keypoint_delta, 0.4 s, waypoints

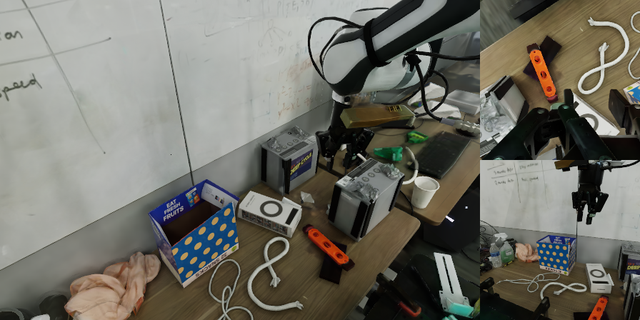R 229 449 582, -5 100 -9, -98 -6 -17, 42. Camera 888, -2 59 81, 100 4 0

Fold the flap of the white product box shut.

R475555555489499500518504521
